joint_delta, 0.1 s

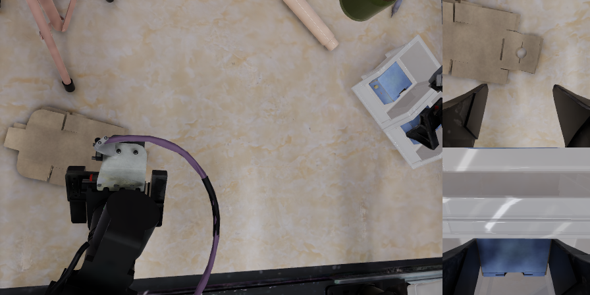R joints -24 121 92 -51 -20 -63, 399 -458 23, 27 25 -93, 64 -76 -2, 73. L joints -23 64 46 -33 -12 -15, 270 226 119, 63 -3 -78, -5 -100 0, 80. Camera 302 199 703, 5 -24 -97, -1 -97 24

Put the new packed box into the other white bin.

R500500500500500499511 L500500500500500500501
